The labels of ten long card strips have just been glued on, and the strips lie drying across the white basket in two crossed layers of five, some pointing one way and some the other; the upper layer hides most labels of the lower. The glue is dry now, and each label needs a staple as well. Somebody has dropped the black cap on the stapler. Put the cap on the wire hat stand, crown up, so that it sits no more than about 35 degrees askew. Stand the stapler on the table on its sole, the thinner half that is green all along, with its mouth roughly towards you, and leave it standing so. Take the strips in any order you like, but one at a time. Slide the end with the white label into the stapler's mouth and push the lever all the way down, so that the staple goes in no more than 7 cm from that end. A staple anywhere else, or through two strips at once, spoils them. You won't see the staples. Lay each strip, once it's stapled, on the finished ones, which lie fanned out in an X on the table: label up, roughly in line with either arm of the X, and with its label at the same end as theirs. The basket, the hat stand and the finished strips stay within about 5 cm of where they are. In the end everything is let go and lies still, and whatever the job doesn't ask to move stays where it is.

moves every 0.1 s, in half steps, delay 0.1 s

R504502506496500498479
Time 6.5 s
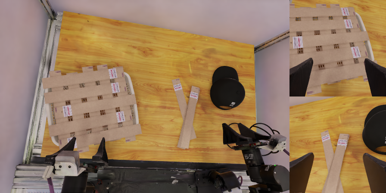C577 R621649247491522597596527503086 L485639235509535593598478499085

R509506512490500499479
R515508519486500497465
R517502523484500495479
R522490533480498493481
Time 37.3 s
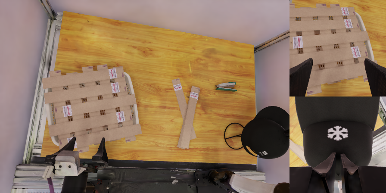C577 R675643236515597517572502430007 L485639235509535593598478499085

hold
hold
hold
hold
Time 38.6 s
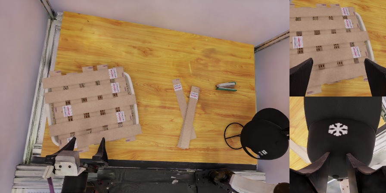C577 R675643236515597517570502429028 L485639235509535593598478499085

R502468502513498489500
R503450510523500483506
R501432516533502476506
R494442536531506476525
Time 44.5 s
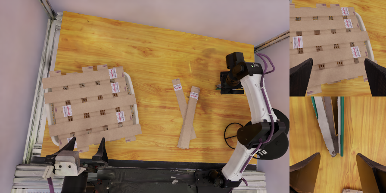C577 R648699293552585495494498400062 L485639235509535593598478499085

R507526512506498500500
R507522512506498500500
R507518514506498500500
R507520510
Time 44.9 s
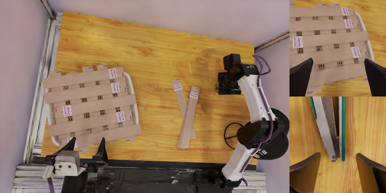C577 R648702293552585496494499400062 L485639235509535593598478499085

R506520508
R506524506
R506520506
R506514508
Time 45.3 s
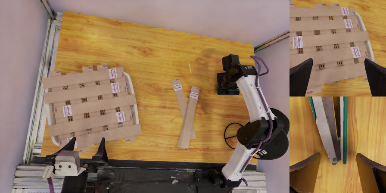C577 R648705294552585496494500400062 L485639235509535593598478499085

R504510506
R506508506
R506508504
R506508504
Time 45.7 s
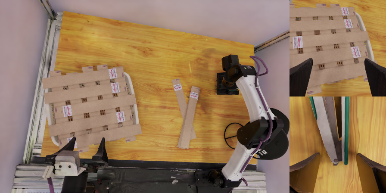C577 R648705294552585497494500400062 L485639235509535593598478499085

R504508502
R504506502
R504504500
R504502500
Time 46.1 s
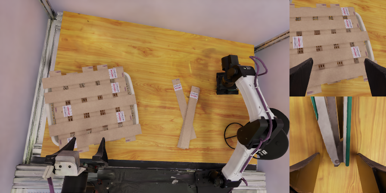C577 R648706295552585498495501400062 L485639235509535593598478499085

R504500498
hold
hold
hold
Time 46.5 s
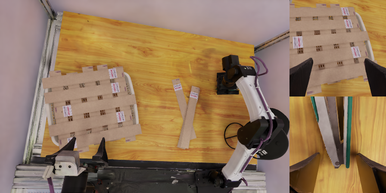C577 R649706295552585498495501400062 L485639235509535593598478499085

hold
R498500498500500500494
R498500498500500500494
R498500500500500500488
R498500496498500500488
R498500496498500500488
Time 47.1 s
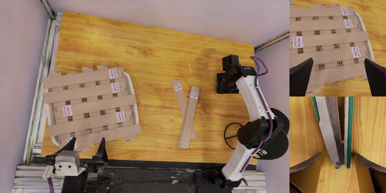C577 R649706295553585498495501400052 L485639235509535593598478499085

R498500496498500500488
R498500496498500500488
R498500496498500500488
R498500498498500502488
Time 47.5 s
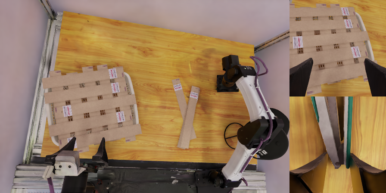C577 R649706294553585498495500400033 L485639235509535593598478499085

R498500500500500502488
R498500502502500502488
R498500504502500502494
R498500504502500502494
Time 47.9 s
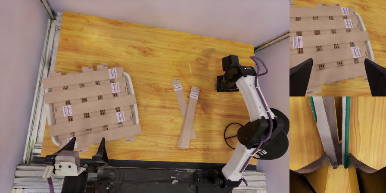C577 R649706294553585497495500400030 L485639235509535593598478499085

R498474502502500502494 L506502502500506504494
R498450502502500502504 L512504503501514510494
R492424498502494502500 L524506507501524518488
R484398497504490502500 L535508510499534524488
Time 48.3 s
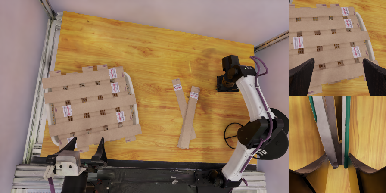C577 R649704294553585496495499400030 L485639235510536593598481497078

R463400484508476506500 L545510515502544528488
R446398473512464507500 L549510517504548530488
R426396466517452509500 L551504517508550532490
R417398479523446513500 L555500515512552531493
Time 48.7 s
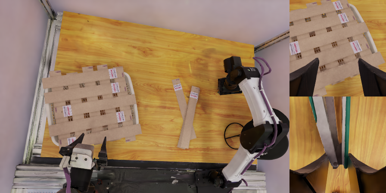C577 R645697286551586498507494400030 L490642237522540589597494479060

R415412489527444514500 L555498513516552531500
R417428489523444515500 L553500513516552531500
R419434485521444515500 L553500513518552531500
R417432487521444517500 L553504515520552529500
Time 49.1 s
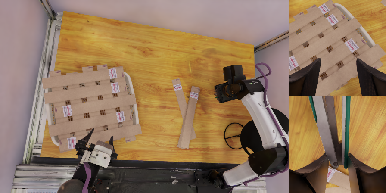C577 R634690280546588512529498404030 L496643239534540585591507460058

R415430485521442519500 L553506515520552529500
R413428483521442519500 L553506513522554527500
R413430483521442519500 L555508511524554527500
R411432479519442519500 L555510509523554525500
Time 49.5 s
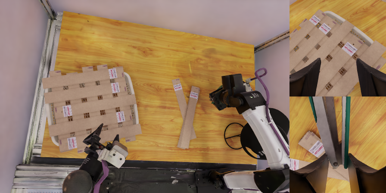C577 R622684273533591526556503417030 L503644241549540578576524440058

R411434479517442521500 L557510509525554525500
R411434477515442521500 L557508509527554522500
R408434475513442521500 L557510509529554520500
R408434471513442521500 L556510507529554518500
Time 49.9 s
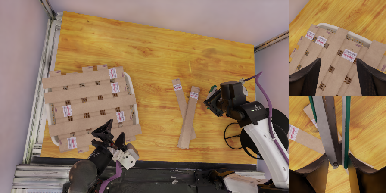C577 R612679268521592532573507432030 L508645243559539570560537429058

R406434467511442521500 L556510505531556518500
R410436461509442521500 L558508503531556516500
R409436457507442522500 L558504501533556514500
R409436455505442522500 L558506501533556512500
